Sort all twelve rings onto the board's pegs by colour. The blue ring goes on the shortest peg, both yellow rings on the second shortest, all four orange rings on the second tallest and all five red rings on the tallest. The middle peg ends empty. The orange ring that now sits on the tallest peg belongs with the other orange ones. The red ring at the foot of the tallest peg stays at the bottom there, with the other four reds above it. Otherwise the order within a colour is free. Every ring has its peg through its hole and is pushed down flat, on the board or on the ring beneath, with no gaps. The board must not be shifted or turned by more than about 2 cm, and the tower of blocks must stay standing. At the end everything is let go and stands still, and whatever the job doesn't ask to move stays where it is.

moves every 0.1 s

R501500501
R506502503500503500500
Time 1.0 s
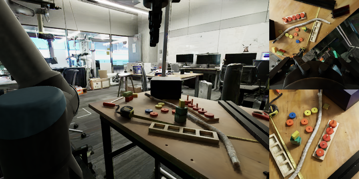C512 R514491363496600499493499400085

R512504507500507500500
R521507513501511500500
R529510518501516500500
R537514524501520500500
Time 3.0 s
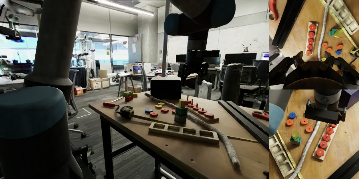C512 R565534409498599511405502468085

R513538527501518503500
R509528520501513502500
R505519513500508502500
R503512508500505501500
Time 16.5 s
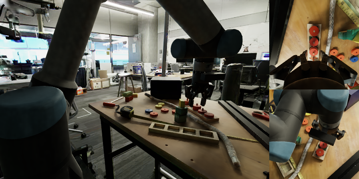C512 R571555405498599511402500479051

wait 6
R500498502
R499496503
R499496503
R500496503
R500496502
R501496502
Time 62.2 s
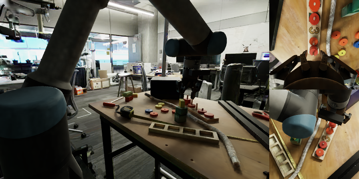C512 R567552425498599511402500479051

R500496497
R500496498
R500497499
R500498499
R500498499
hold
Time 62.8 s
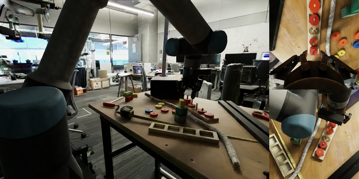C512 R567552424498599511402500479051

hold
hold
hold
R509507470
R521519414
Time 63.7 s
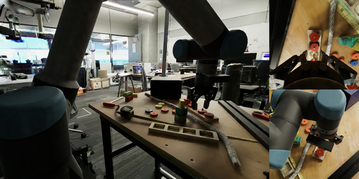C512 R573557399498599510402500479051

R502504481
R501502492
R500501497
hold
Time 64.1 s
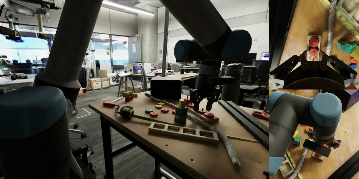C512 R573557395498599511402500479051

hold
hold
hold
hold
R500500501500500500460
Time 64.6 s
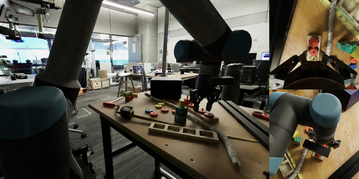C512 R573558395498599511402500479051

R500500501500500500460
R500500501500500500460
hold
R501500500500500500460
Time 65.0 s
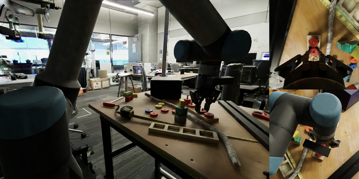C512 R573557395498599511402500479033

R501500500500500500467
R501500500500500500467
R501500500500500500467
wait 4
R499498500
R499496500
R499490500
R500484500
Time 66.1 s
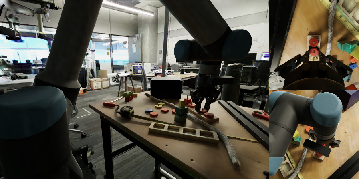C512 R573557395498599511402500479033

R500478500
R500475500
R500473500
R500475500
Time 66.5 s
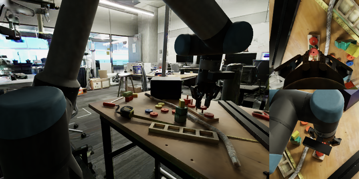C512 R573552395497599511402500479033

R500481500
R500486500
R500491500
R500494500
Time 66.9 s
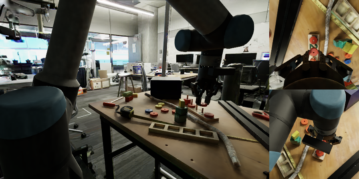C512 R573549395497599511402500479033

R501496500
R501496500
R501497500
R500497500
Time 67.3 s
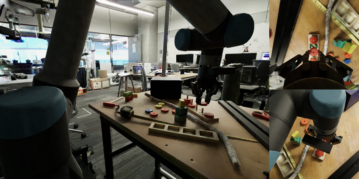C512 R573548395498599511402500479033

hold
hold
hold
hold
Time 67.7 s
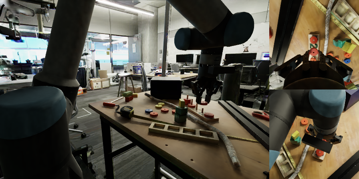C512 R573548395498599511402500479033

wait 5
R498497518
R491487560
R480477601
R475474612
R477479591
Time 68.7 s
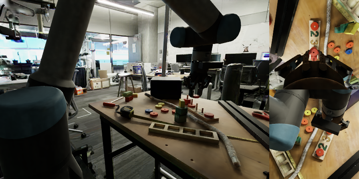C512 R570543414498599511402500479033

R483486561
R490493533
R495497516
R498500507
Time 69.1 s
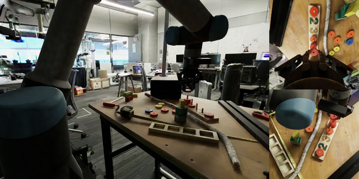C512 R567540425498599511402500479033

R500501503
hold
R501501498
R501501497
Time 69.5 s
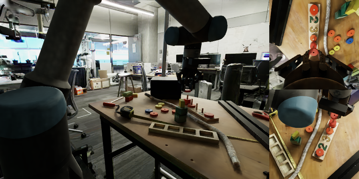C512 R567540426498599511402500479033

R501500497
R501500498
R500500498
hold
hold
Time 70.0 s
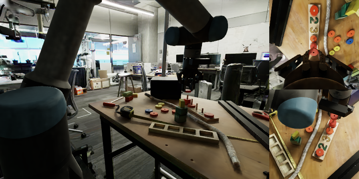C512 R567541425498599511402500479033

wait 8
R500502500
R500504499
R501506498
R500506498
R500507498
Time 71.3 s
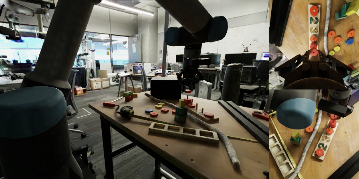C512 R567541425498599511402501479033

R500507499
R500508499
R500507499
R500508499
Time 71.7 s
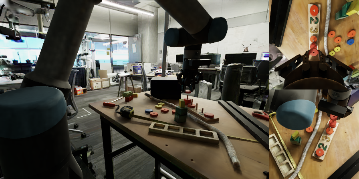C512 R567542425498599511402501479033

R500508499
R500508499
R500508499
R500508499
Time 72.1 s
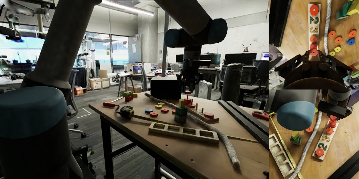C512 R567543425499599511402501479033

R500508499
R500507499
R500507499
R500507499
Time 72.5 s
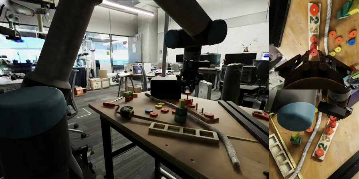C512 R567543425499599511402501479033

R500507499
R500507500
R501506500
R501506500
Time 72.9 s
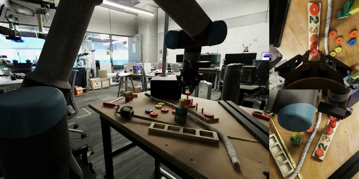C512 R567544425498599511402501479033

R501506499
R501506499
R501506500
R501506500
R501506500
R500506499
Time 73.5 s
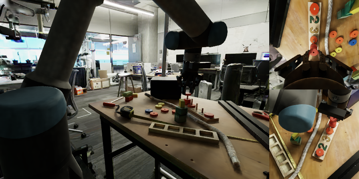C512 R567545425498599511402501479033

R500505499
R500504499
R500503499
hold
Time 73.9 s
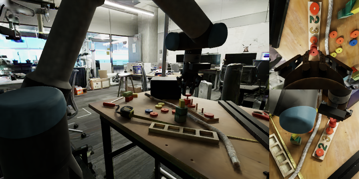C512 R567546425498599511402500479033

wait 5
R500501501
R500503501
R500505501
R499505501
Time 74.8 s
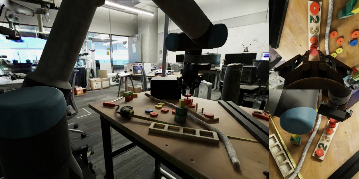C512 R567547425498599511402500479033

R499506501
R499505500
R499505501
R500505501
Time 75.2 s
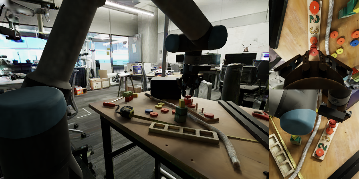C512 R567548425498599511402500479033

R500505501
R500505501
R499505501
R499504500
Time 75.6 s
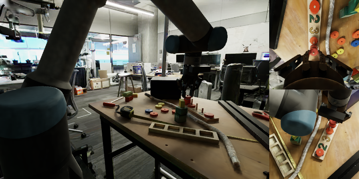C512 R567549425498599511402500479033

R499504500
R499503501
R500502501500500500519
R500502501500500500519
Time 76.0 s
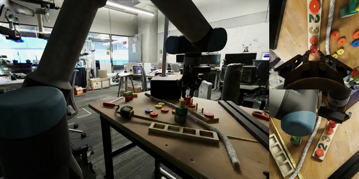C512 R567550425498599511402500479033

R500501501500500500519
R500501501500500500519
R500500501500500500518
hold
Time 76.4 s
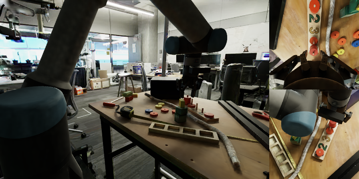C512 R567550425498599511402500479052

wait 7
R500498498
R500496497
R500496497
R501496497
R501497497
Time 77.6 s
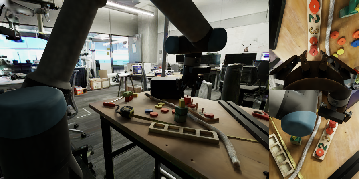C512 R567550425498599511402500479051

R501497498
R501497498
R501497499
R500498499
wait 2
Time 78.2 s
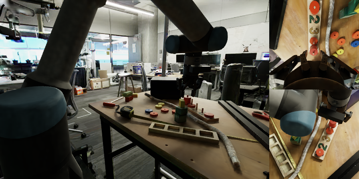C512 R567549424498599511402500479051

hold
hold
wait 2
R509506475
R524518421
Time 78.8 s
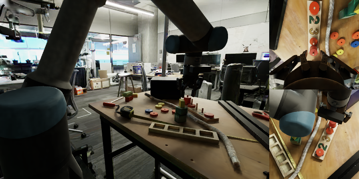C512 R568549422498599511402500479051

R531529369
R527526381
R519525385
R510517422
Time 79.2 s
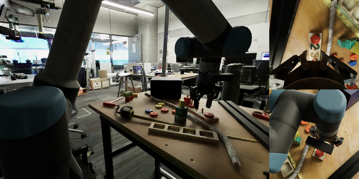C512 R574555395498599511402500479051

R505511451
R502506473
R501503487
R501501495
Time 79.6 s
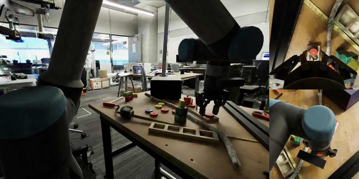C512 R575558385498599511402500479051

hold
R500499504
R500498505
R500498505
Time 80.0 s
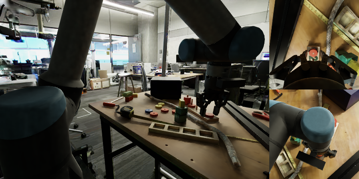C512 R575558384498599511402500479051

R500499505
R500499503
hold
hold
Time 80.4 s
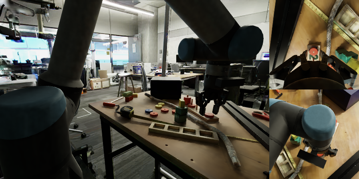C512 R575557385498599511402500479051

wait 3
R500501499500500500493
R500501499500500500493
R500501499500500500493
hold
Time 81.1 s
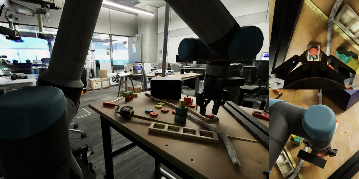C512 R575557385498599511402500479046

hold
hold
hold
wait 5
R500500501500500500460
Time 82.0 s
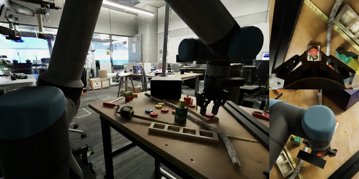C512 R575558385498599511402500479045

R500500501500500500460
R500500501500500500460
hold
R500500501500500500466
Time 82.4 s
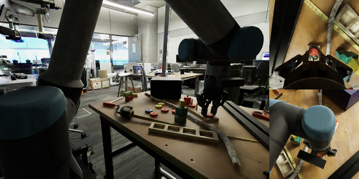C512 R575558385498599511402500479033

R500499500500500500467
R500499500500500500467
R500499500500500500467
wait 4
R500497500
R500494500
R500488500
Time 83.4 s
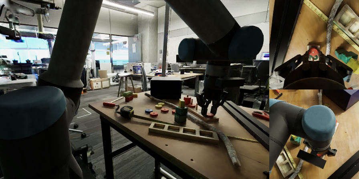C512 R575557385498599511402500479033

R501483500
R501478500
R501478500
R501482501
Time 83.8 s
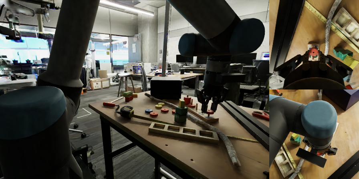C512 R575553385497599511402500479033

R501488501
R501492500
R501495500
R502497500
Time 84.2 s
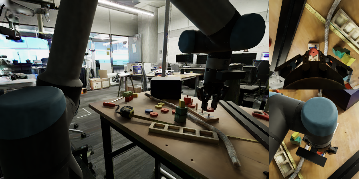C512 R575551385497599511402500479033

R502497500
R502498500
R501498500
hold
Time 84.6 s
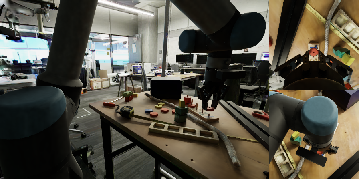C512 R575551385498599511402500479033

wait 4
R499495524
R490481580
R475468634
R475472623
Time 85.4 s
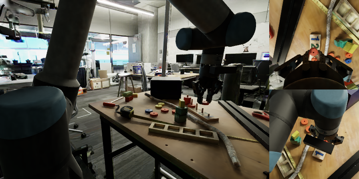C512 R574546400498599511402501479033

R468473620
R474483582
R481490553
R488496529
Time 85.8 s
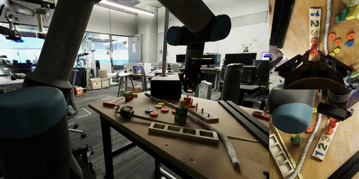C512 R568540423498599511402501479033

R494500514
R497502506
R498503503
R499503501
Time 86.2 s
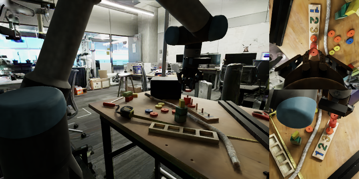C512 R567540426498599511402501479033

R499503500
R500502499
hold
hold
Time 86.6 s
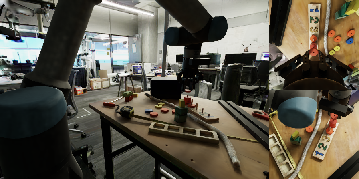C512 R567541426498599511402500479033

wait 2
R500502498
R500504498
R500505497
R501506498
R501506498
R500507499
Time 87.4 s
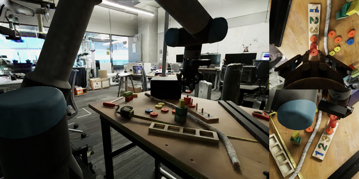C512 R567542425498599511402500479033

R500505499
R500505500
R500505500
R500505500
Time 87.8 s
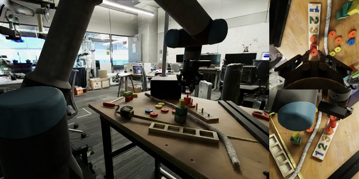C512 R567543425498599511402500479033

R500505500
R500505500
R500504500
R500504500
